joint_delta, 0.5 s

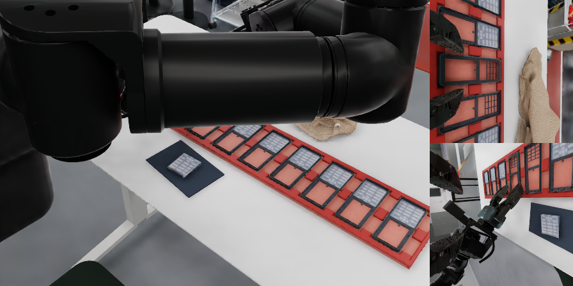R joints -91 -42 105 -98 112 -16 -44, 406 44 216, -21 79 -57, -98 -14 17, 72. L joints -12 35 -40 -112 67 32 57, 466 134 15, 70 1 -71, 1 -100 1, 66. Camera -182 -559 763, 55 49 -67, 67 -75 0

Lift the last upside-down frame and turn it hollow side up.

R500500500500500500500501 L498503504489507507510474
